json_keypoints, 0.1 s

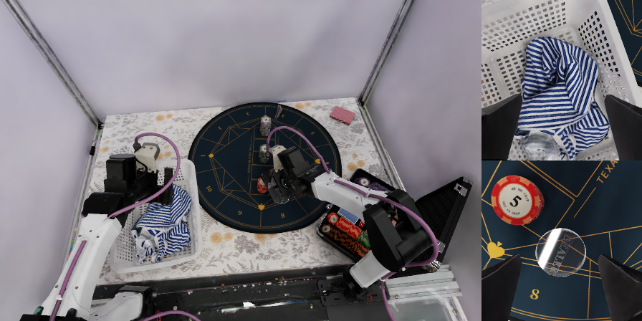R 331 -141 56, 50 25 -83, 43 -90 -1, 81. L 306 245 185, 67 -22 -71, -28 -96 3, 88. Camera -101 15 930, 54 -3 -84, -9 -100 -2
{"right": {"points": [270.5, -171.1, 155.5, 308.6, -95.4, 56.5, 352.6, -186.8, 55.5]}, "left": {"points": [225.4, 271.0, 270.5, 290.4, 192.9, 186.9, 320.7, 296.4, 183.3]}}

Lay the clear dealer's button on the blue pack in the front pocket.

{"right": {"points": [270.2, -170.8, 139.1, 308.4, -95.1, 39.9, 352.1, -187.8, 39.0]}, "left": {"points": [225.5, 271.1, 270.7, 290.6, 193.0, 187.2, 320.8, 296.6, 183.6]}}
